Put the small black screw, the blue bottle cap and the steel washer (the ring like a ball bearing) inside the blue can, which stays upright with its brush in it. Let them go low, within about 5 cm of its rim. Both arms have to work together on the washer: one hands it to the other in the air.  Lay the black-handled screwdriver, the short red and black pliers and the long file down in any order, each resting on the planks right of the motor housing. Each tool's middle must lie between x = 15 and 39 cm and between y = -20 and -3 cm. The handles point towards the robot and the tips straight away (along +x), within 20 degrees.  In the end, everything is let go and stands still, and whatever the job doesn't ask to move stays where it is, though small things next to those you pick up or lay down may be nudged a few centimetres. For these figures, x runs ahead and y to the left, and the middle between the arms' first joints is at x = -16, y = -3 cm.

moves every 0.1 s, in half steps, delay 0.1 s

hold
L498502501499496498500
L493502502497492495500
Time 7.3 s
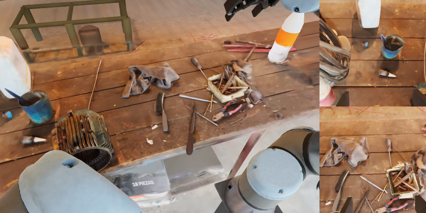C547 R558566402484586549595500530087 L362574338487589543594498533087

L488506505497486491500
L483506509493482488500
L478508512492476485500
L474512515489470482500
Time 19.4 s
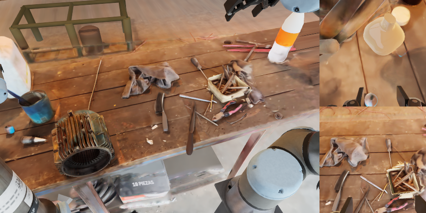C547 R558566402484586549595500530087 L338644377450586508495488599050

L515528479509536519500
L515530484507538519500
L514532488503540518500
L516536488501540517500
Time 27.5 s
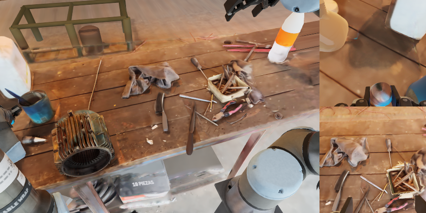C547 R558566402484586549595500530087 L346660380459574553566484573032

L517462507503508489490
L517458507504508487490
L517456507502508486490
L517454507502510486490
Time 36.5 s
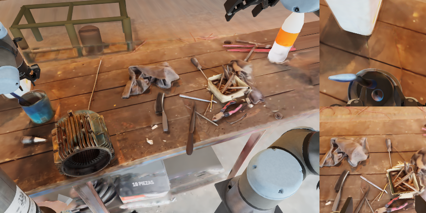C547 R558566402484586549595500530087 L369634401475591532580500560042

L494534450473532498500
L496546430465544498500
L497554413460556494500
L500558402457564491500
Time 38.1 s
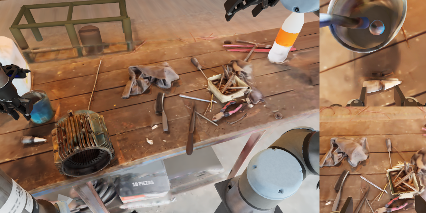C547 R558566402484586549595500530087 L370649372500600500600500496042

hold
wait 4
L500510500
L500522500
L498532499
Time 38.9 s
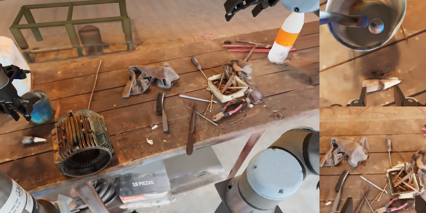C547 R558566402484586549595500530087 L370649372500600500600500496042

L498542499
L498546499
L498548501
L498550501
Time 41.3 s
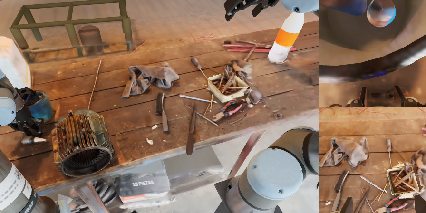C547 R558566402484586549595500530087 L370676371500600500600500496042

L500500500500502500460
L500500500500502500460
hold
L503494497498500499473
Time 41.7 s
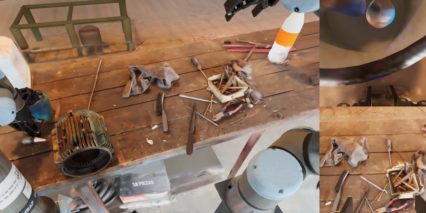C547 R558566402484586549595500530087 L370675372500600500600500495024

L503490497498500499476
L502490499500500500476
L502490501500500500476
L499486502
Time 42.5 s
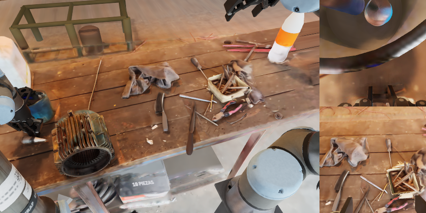C547 R558566402484586549595500530087 L370673371500600500600500495024

L499456502
L499452502
L499450502
L499450502
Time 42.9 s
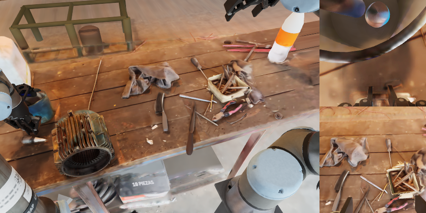C547 R558566402484586549595500530087 L370668371500600500600500495024

L499450502
L499450502
L499450504
L499448504
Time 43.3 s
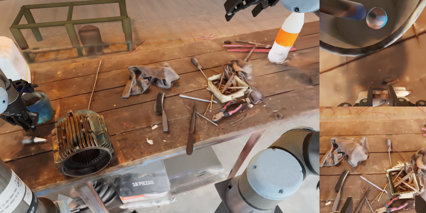C547 R558566402484586549595500530087 L370663371500600500600500495024

L499448502
L499448502
L499448502
L499448502
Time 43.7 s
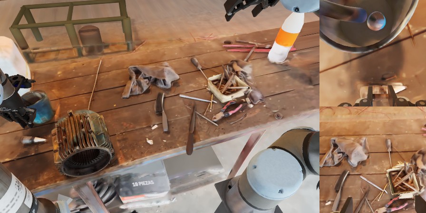C547 R558566402484586549595500530087 L370658371500600500600500495024

L499448502
L499448502
L499450502
L499450502
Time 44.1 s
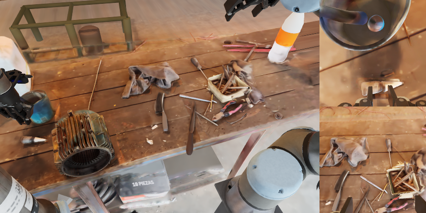C547 R558566402484586549595500530087 L370652371500600500600500495024

L499450502
L499448502
L499448502
L499460502
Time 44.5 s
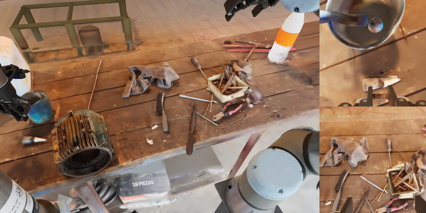C547 R558566402484586549595500530087 L370647371500600500600500495024

L500470500
L500480500
L500488500
L499492502
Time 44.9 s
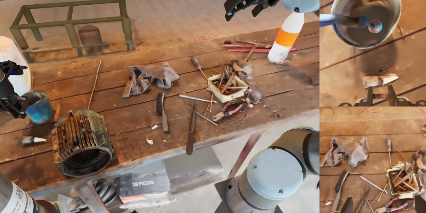C547 R558566402484586549595500530087 L370644371500600500600500495024

L499494502
L499494502
L499496502
hold
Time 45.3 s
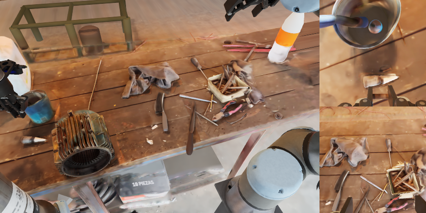C547 R558566402484586549595500530087 L370643371500600500600500495024

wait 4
L500500506500506500490
L498494529500520500490
L497490560500540500490
L494486594500564500490
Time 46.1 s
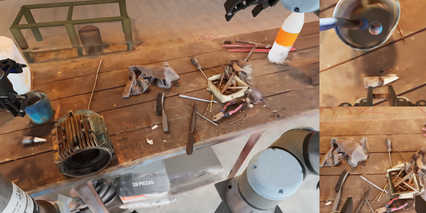C547 R558566402484586549595500530087 L370642374500600500599500488024

L496482622500582500490
L498484639500594500490
L503486643500596500490
L504490631500588500490
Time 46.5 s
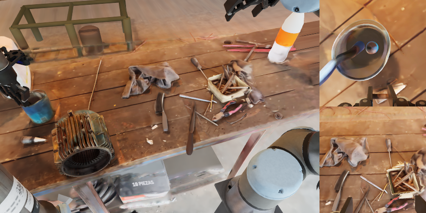C547 R558566402484586549595500530087 L369640388500600500591500458024

L506496604500570500490
L506498571500548500490
L504502541498530499490
L504502522498516499490
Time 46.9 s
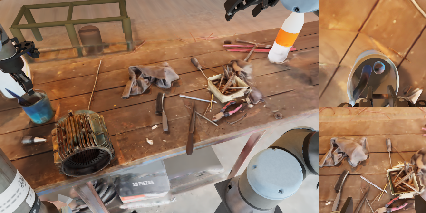C547 R558566402484586549595500530087 L370639400500600500575500434024

L503502511498508499490
L501502504
hold
hold
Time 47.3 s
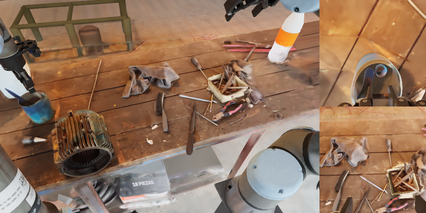C547 R558566402484586549595500530087 L370639401500600500574500432024

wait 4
L500508500
L500516500
L500518500
L501522498
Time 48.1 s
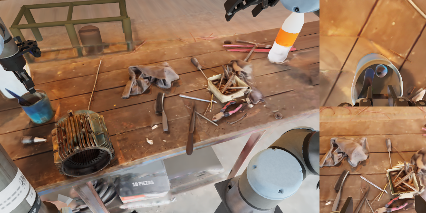C547 R558566402484586549595500530087 L370641401500600500574500432024

L501524498
L501524498
L500520500
L500518500
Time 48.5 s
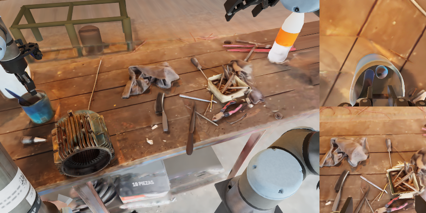C547 R558566402484586549595500530087 L370643401500600500574500432024

L500518500
L500516500
L501516498
L501512498500500500518
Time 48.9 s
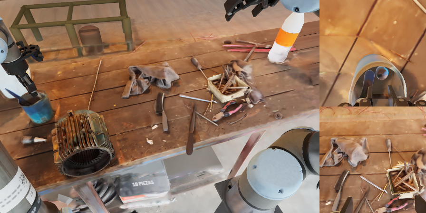C547 R558566402484586549595500530087 L370645401500600500574500432024

L501508498500500500518
L500504500500500500518
L500502500500500500518
L500502500500500500512
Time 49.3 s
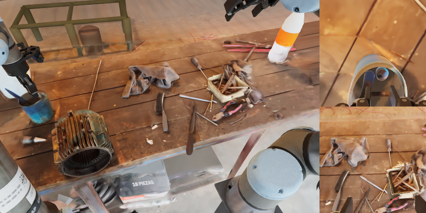C547 R558566402484586549595500530087 L370646401500600500574500432042

hold
L500492500500500500518
L500484500500500500518
L500478500500500500518
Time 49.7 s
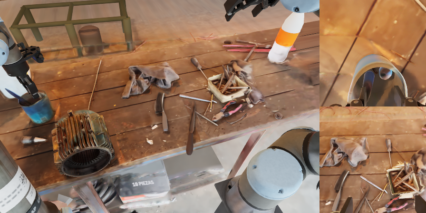C547 R558566402484586549595500530087 L370646401500600499574499432049

L500470500500500500518
L499472502
L499478502
L499484502
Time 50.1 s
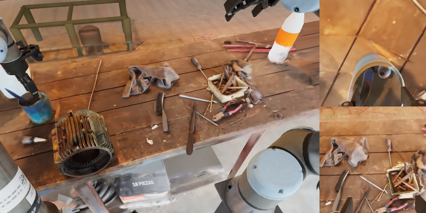C547 R558566402484586549595500530087 L370643401500600499574499432060

L499490502
L499492502
L499496502
hold
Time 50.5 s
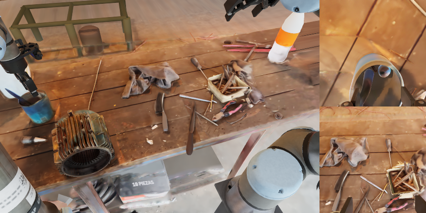C547 R558566402484586549595500530087 L370642401500600499574499432060

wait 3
R506512508498506501500
R522542530491522503500
R552592557482544505500
R593654585470572510500
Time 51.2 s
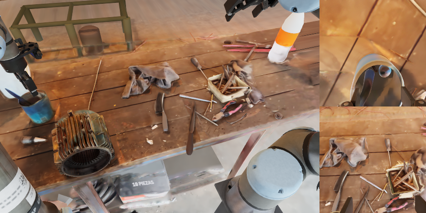C547 R560569404486586549597501525087 L370642401500600500574500432060

R646716598461600513500
R629686579467586513500
R674728567462604516500
R636672541471578512500
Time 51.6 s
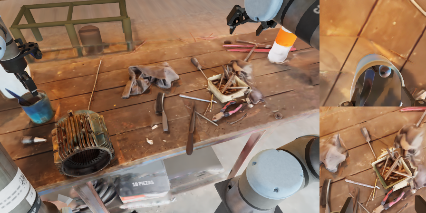C547 R577594416499593537598508484087 L370642401500600500574500432060

R681718523466596517500
R641668509473574513500
R685716483468596515500
R644666479476574511500
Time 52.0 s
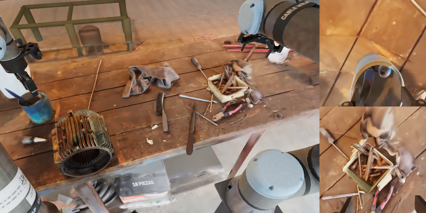C547 R593614418504597526588509454087 L370642401500600499574500432060

R677706447470592516500
R636658451478572512500
R656688420474586515500
R657696395472592517500
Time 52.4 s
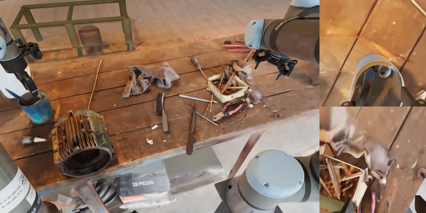C547 R615639412505599512563506423087 L370642401500600499574499432060

R623658410479574515500
R611648402479570513500
R583612419484554510500
R556578440489538507500
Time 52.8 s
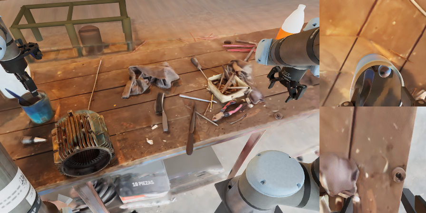C547 R628655402502600503540502408087 L370642401500600499574499432060

R535550460493524504500
R517528478495512503500
R508514488498506501500
R504508493
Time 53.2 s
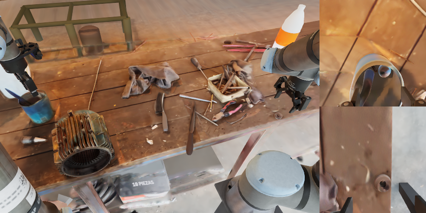C547 R632661397500600500531500405087 L370642401500600499574499432060

R501504496
hold
hold
hold
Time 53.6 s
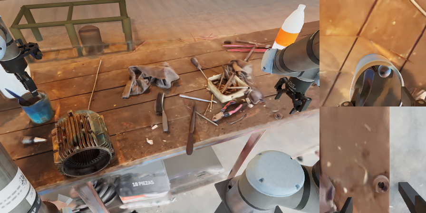C547 R632662397500600500530500405087 L370642401500600499574499432060

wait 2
R500510500500500500468
R502520501500500500468
R502532501500500500468
R504538501
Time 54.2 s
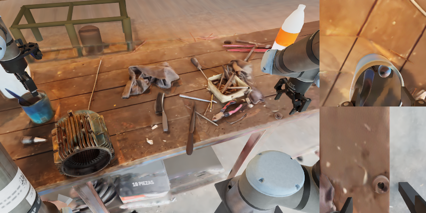C547 R632663397500600500530500405073 L370642401500600499574499432060

R504542499500500500482
R502544499
R502546499
R502546499
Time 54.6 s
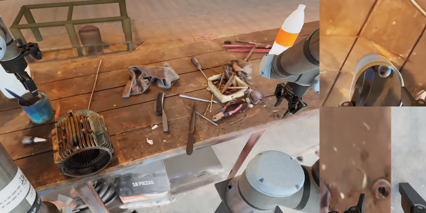C547 R633669397500600500530500405055 L370642401500600499574499432060

R502542501
R500540500
R500532500
R500528500
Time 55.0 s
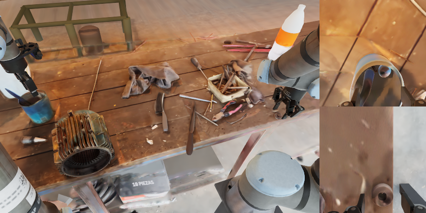C547 R633673397500600500530500405055 L370642401500600499574499432060

R500518500
R500512500
R500506500
hold
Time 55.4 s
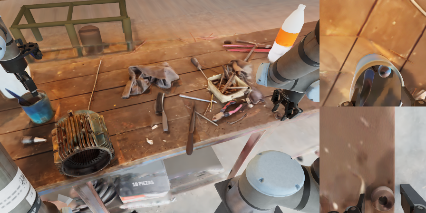C547 R633675397500600500530500405055 L370642401500600499574499432060

R500500500500500500460
R500500500500500500460
R500498500500500500460
hold
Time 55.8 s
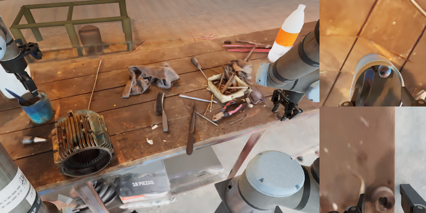C547 R633675397500600500530500405041 L370642401500600499574499432060

R500498500500500500460
R500500500500500500467
R500496500500500500467
R500492500500500500467
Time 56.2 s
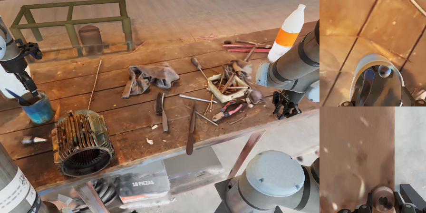C547 R633675397500600500530500405033 L370642401500600499574499432060

R500482500
R501474502
R501466502
R501460502
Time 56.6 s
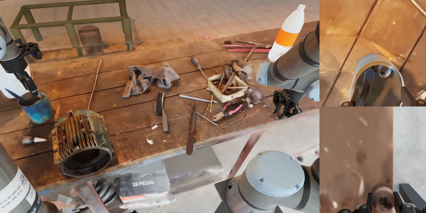C547 R632673396500600499530499405033 L370642401500600499574499432060

R501456502
R501454502
R501454502
R501454502
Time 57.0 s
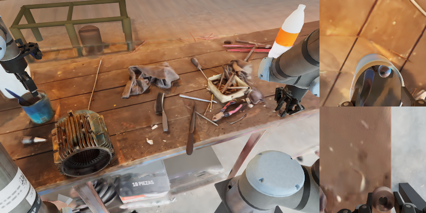C547 R632668396500600499530499405033 L370642401500600499574499432060

R501454502
R501454502
R501454502
R501452502
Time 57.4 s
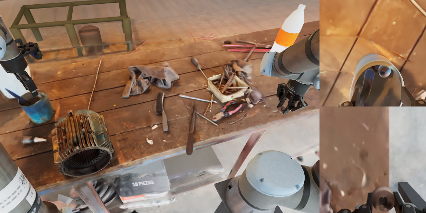C547 R632663396500600499530499405033 L370642401500600499574499432060

R501452502
R501452502
R501464502
R501474502
